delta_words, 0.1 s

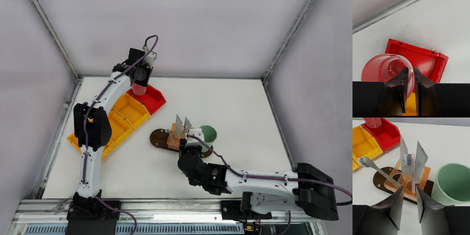R 57 690 347, -15 20 97, 99 2 15, 26. L -135 704 681, 20 70 69, 92 11 -38, 9. Camera 862, 2 83 55, 100 -3 0

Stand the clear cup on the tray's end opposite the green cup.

R right 10 up 7 near 22 tipaway 1 cw 2 open 1 L right 7 up 46 near 3 tipaway 2 tipright 1 close 9
